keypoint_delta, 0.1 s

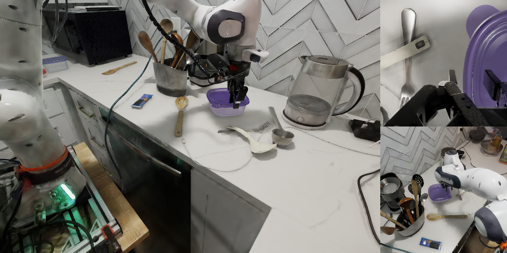R 169 342 643, 0 100 0, -17 0 99, 36. Camera 413, 0 58 82, 100 0 0

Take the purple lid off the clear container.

R502501500499500504500501495
